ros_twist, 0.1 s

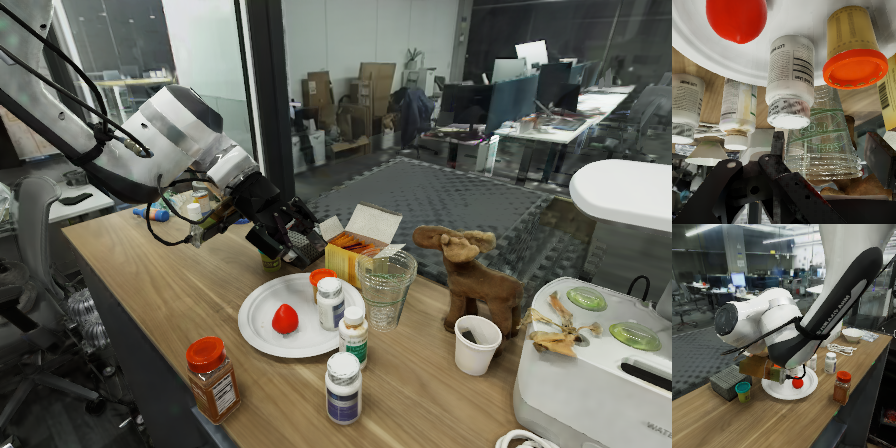R 637 22 118, 24 -72 -65, 95 32 -1, 57. Camera 304 -346 423, 65 61 -45, 68 -74 -2

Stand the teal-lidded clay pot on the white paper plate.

twist: {linear: {x: 0.034, y: 0.138, z: -0.021}, angular: {x: 0.40, y: 0.59, z: 1.05}}
gripper: {position: 0.070}
